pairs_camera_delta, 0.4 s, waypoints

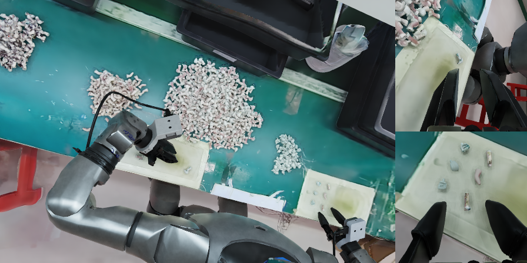R 408 257 811, -26 -67 69, 97 -16 21, 44. L -60 62 649, 57 45 69, 21 73 -65, 23. Camera 735, 20 0 -98

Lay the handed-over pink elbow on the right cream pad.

R: position x=+15 y=-5 z=-60 rotation rx=+1.1 ry=+0.9 rz=+0.1 grip=+1 | L: position x=+0 y=+0 z=+0 grip=+1
